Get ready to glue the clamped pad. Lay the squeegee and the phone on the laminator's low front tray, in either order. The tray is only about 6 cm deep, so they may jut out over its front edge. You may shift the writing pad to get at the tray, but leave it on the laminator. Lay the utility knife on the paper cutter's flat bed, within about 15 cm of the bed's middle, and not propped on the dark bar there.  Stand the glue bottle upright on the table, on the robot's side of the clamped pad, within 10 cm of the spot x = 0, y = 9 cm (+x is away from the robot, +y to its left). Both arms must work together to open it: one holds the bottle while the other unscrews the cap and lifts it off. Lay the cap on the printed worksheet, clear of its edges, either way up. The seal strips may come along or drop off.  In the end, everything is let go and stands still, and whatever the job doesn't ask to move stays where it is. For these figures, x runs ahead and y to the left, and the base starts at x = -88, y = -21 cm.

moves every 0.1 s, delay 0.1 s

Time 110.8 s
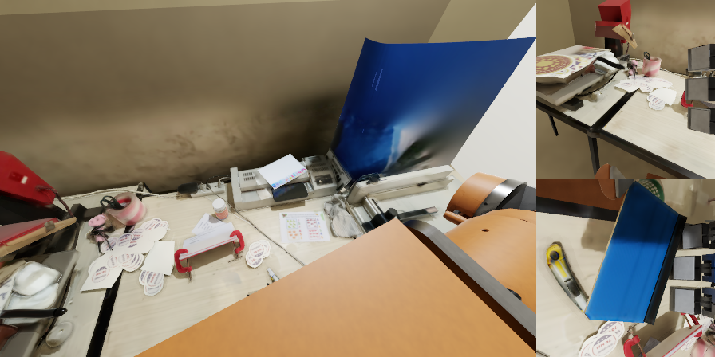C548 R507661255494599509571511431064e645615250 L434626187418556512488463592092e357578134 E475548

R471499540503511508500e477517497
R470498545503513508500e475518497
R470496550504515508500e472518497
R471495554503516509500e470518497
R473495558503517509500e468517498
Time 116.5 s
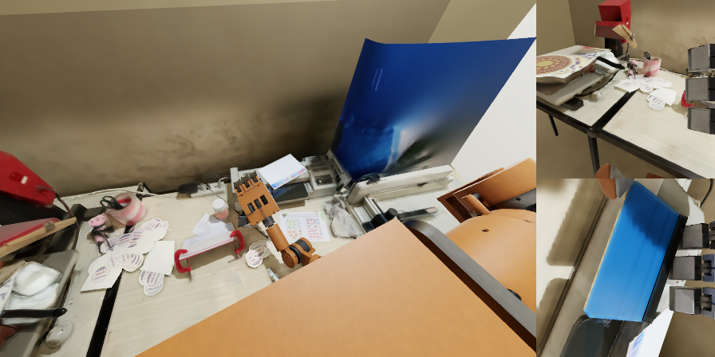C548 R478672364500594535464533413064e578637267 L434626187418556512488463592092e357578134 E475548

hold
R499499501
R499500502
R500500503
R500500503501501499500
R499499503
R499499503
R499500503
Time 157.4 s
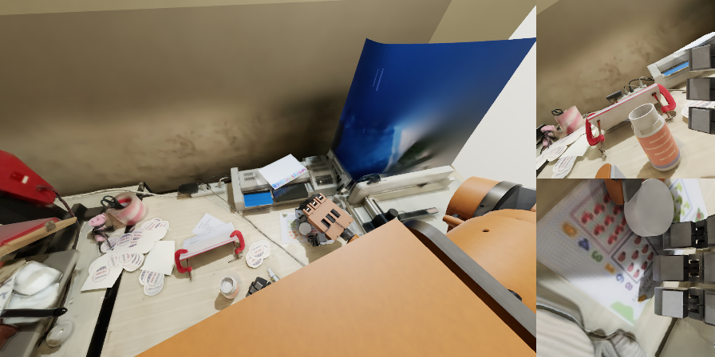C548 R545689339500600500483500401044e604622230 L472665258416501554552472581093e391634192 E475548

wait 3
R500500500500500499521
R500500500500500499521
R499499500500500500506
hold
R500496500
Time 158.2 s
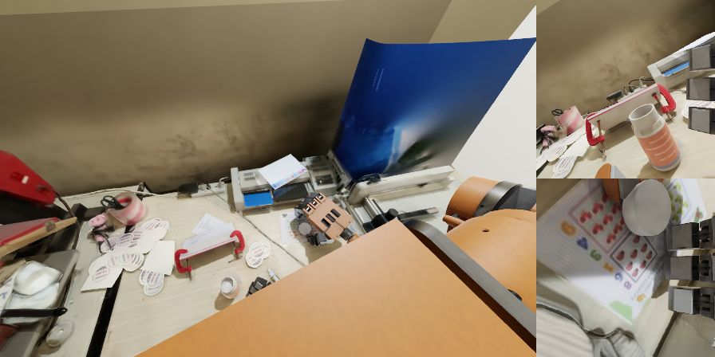C548 R545689340500600500483500401064e604622229 L472665258416501554552472581093e391634192 E475548

R500492500
R504479501500499499500
R507468501499497499500
R523465504499491497500
R537466507498486495500
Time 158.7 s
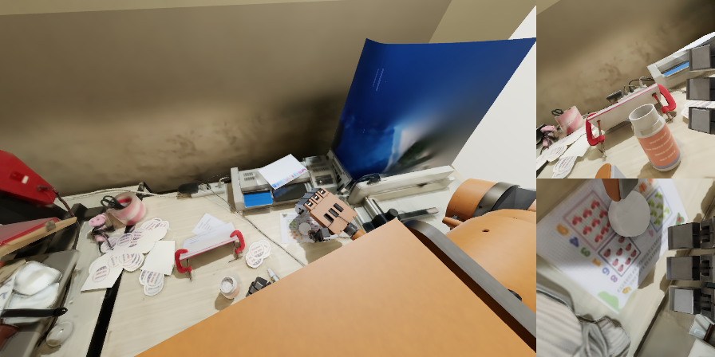C548 R548677340500600498489498401064e615618231 L472665258416501554552472581093e391634192 E475548

R545467509498483493500
R545467509498482493500
R545466509498482493500
R544465509498483494500
R525480505499490496500
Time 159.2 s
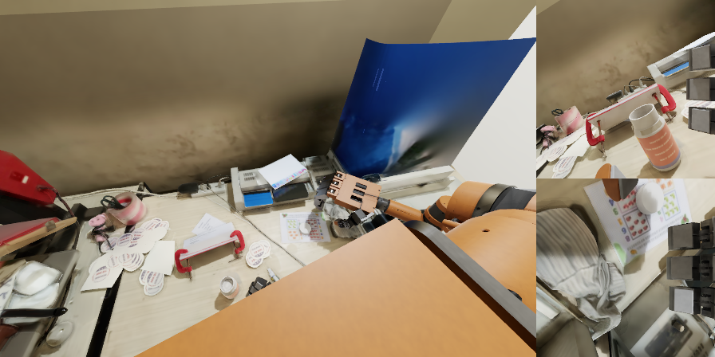C548 R571659344512599495519492402064e645610246 L472665258416501554552472581093e391634192 E475548

R507494502500497498500
hold
hold
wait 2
R492502485500493498500e505497504
R479506446498474493500e518486516
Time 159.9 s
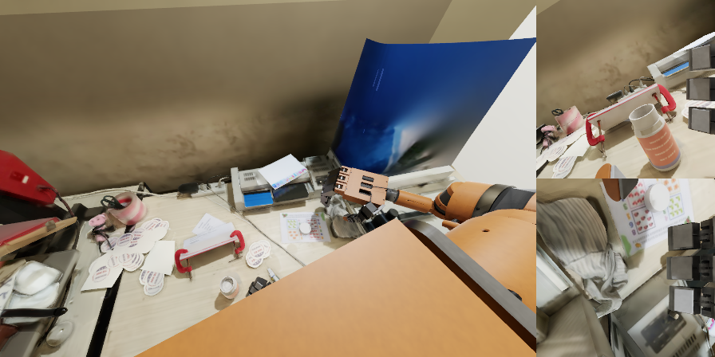C548 R573658343515599496525492403064e654603254 L472665258416501554552472581093e391634192 E475548

R479513396495453487500e531472531
R506517362491440482500e538460541
R544514358488439480500e535453543
R567506384488449482500e527455537
R557499430492468487500e516469524
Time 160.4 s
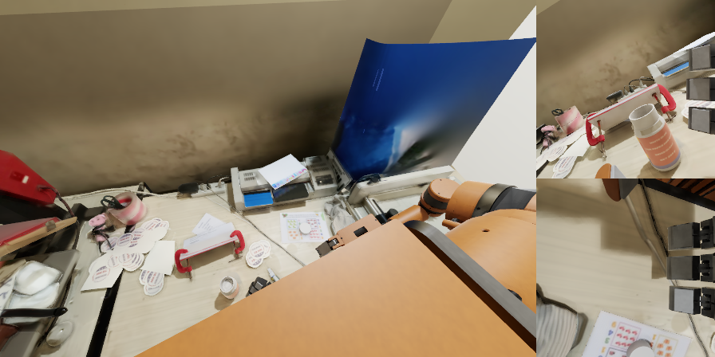C548 R582664279542591506587463467064e666589268 L472665258416501554552472581093e391634192 E475548

R526498474497487494500e506486510
R505500496
hold
hold
hold
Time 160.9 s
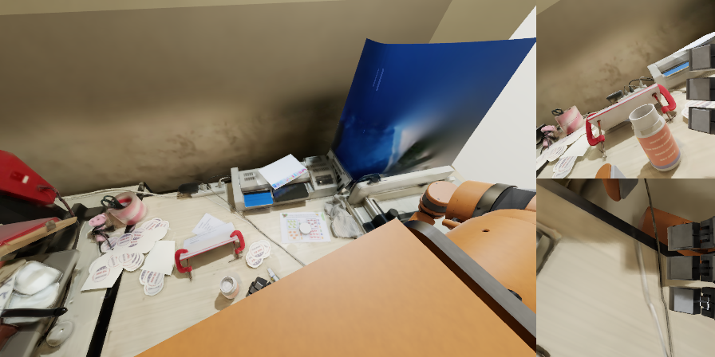C548 R589663273546588510588457478064e669584273 L472665258416501554552472581093e391634192 E475548

hold
R499506501499500502525
R498511502498499503525
R497513503498498503508
R496514503498498503500
R496514503498499503500
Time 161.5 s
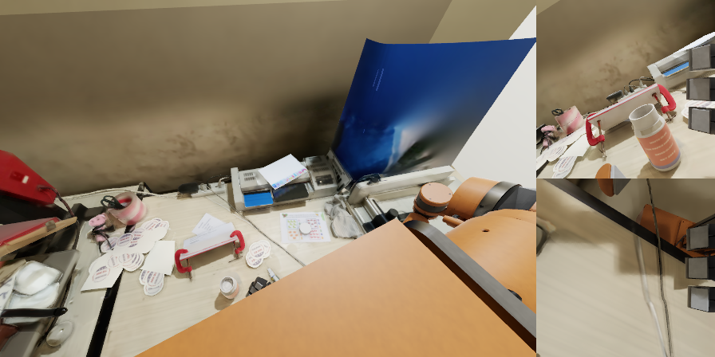C548 R588668274542591508590460480088e667590272 L472665258416501554552472581093e391634192 E475548

R496513503498499503500
R497512502498499502500
R498508501
R498508501499499501500
R499509501
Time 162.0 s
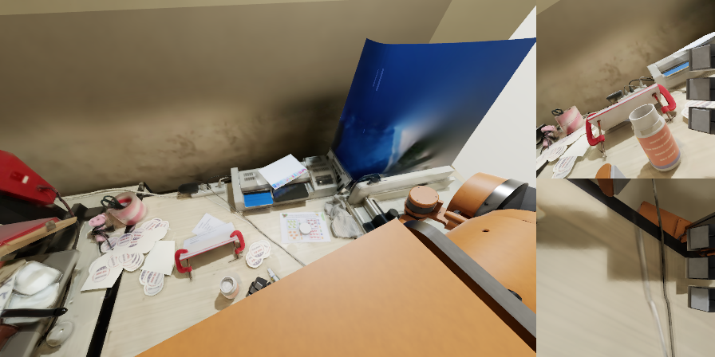C548 R586674275539592506591463483089e663598272 L472665258416501554552472581093e391634192 E475548

R499509501
R499508500
R499507501499500501500
R500506500
R499505500
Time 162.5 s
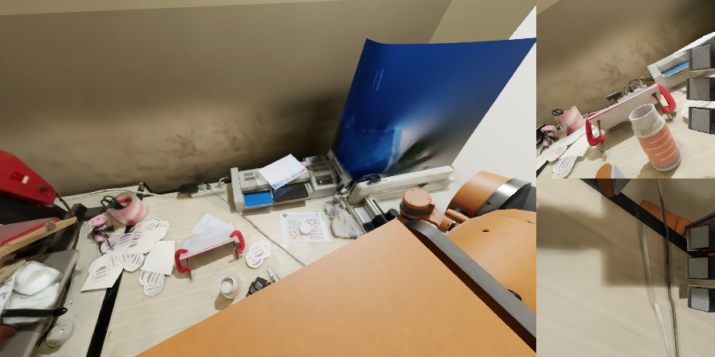C548 R586678276538592505592463483089e660601272 L472665258416501554552472581093e391634192 E475548

R499505500
R500505501
R500504501
R500504500
R499504500500499501500
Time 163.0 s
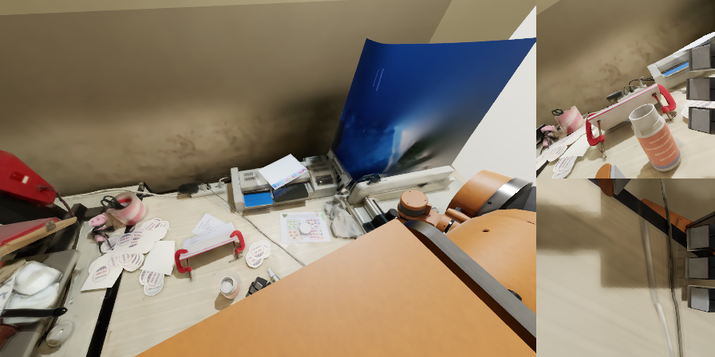C548 R586680276538593505592464483089e659603272 L472665258416501554552472581093e391634192 E475548

R499503500
R500503500
R500503500
R500502500
R500502500
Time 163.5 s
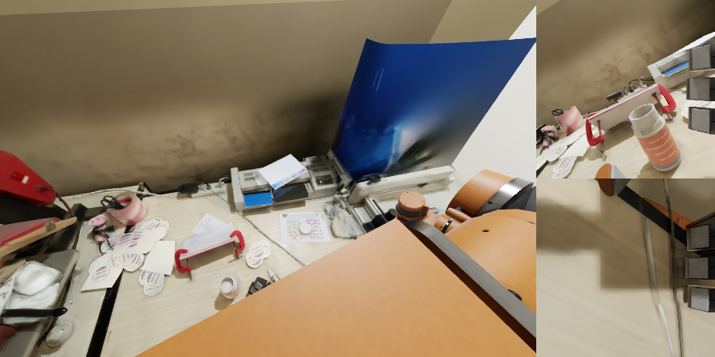C548 R586682276537593505592464484089e658604272 L472665258416501554552472581093e391634192 E475548

R500503500
R499503500
R499503500
R500503501
R500503501499500500500
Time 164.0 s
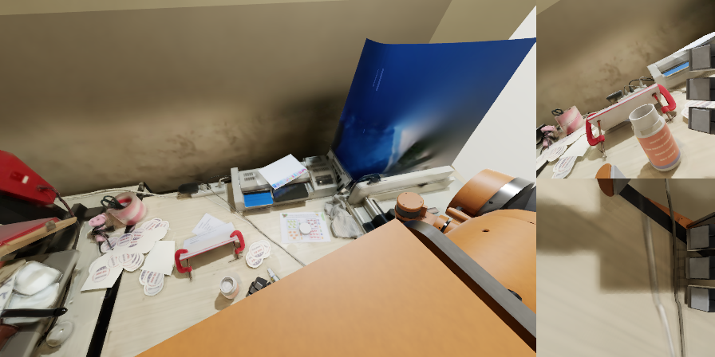C548 R586683276537593505592465484088e658605272 L472665258416501554552472581093e391634192 E475548

R500502500
hold
hold
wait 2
R504501504
R508500509
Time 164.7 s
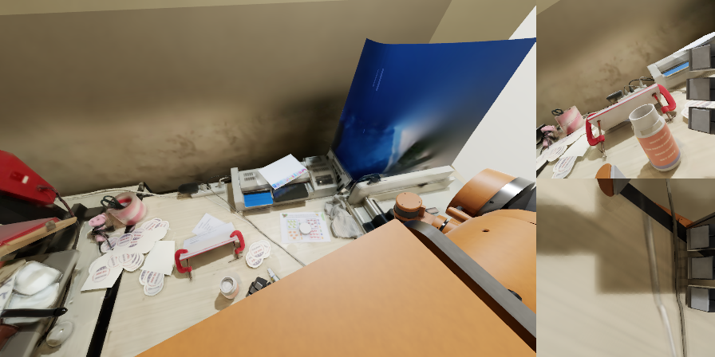C548 R586684276536593504592465485089e657606273 L472665258416501554552472581093e391634192 E475548

R509500510
R509500510
R510499510
R510499511
R509500511
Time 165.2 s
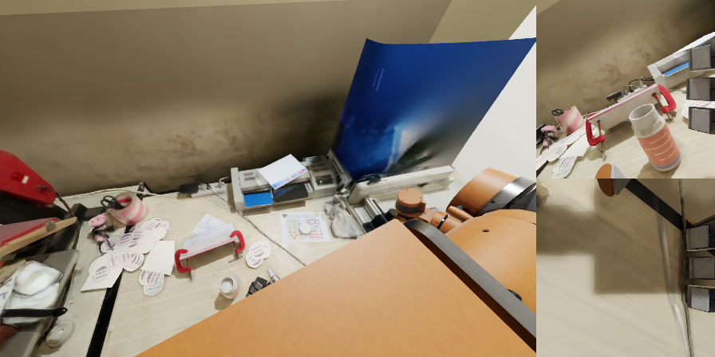C548 R591684281536593504592465485089e658606275 L472665258416501554552472581093e391634192 E475548

R509500510
R506500506
R502500502
R498494499
R497488497
